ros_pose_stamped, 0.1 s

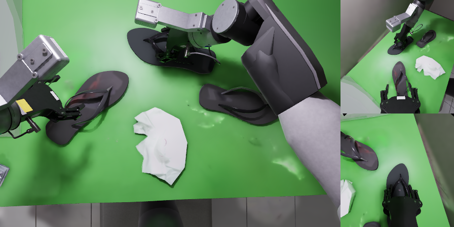R 500 -10 35, 12 44 -89, 97 -24 1, 60. L 357 199 151, 28 -36 -89, -79 -62 0, 70. Camera 302 32 689, 2 -9 -100, -1 -100 9
right_pose: {position: {x: 0.4998, y: -0.0095, z: 0.0352}, orientation: {x: -0.765, y: -0.599, z: -0.189, w: 0.142}}
right_gripper: {position: 0.0602}
left_pose: {position: {x: 0.3568, y: 0.1990, z: 0.1506}, orientation: {x: 0.874, y: -0.426, z: 0.212, w: 0.102}}
left_gripper: {position: 0.0704}

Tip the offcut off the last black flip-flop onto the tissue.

right_pose: {position: {x: 0.4997, y: -0.0096, z: 0.0348}, orientation: {x: -0.765, y: -0.599, z: -0.189, w: 0.142}}
right_gripper: {position: 0.0187}
left_pose: {position: {x: 0.3570, y: 0.1992, z: 0.1505}, orientation: {x: 0.874, y: -0.426, z: 0.212, w: 0.102}}
